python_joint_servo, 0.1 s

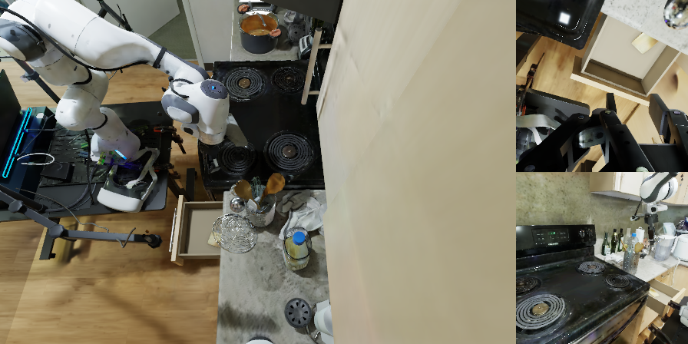R joints -14 0 -12 -124 -14 116 140, 427 -263 240, -20 -14 -97, 35 -93 6, 37. Camera 572 -733 1117, 3 44 -90, 100 -9 -1
arm.servo_j([-0.250, 0.003, -0.206, -2.169, -0.245, 2.030, 2.448])
arm.gripper.move(0.037)

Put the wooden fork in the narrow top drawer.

arm.servo_j([-0.184, 0.220, -0.171, -1.834, -0.365, 1.799, 2.554])
